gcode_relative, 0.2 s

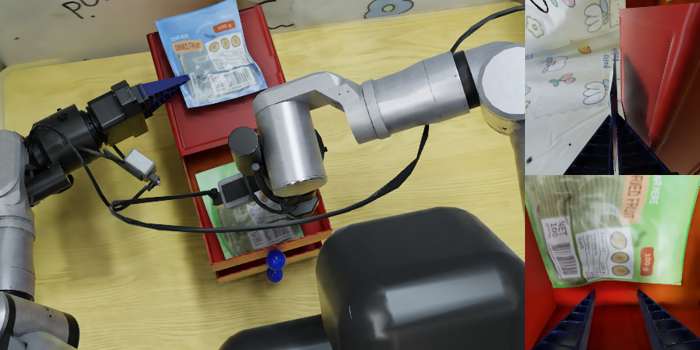R 310 5 170, 0 0 -100, 100 9 0, 55. L 488 135 250, 26 -96 -6, 1 6 -100, 6. Camera 48 109 1266, 26 -6 -96, -21 -98 0

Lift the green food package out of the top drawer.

T1 G91 G1 X0.3 Y-0.7 Z-3.9 A0.0 B0.0 C0.0 S56.1
T2 G91 G1 X0.0 Y0.0 Z0.6 A0.0 B0.0 C0.0 S0.0
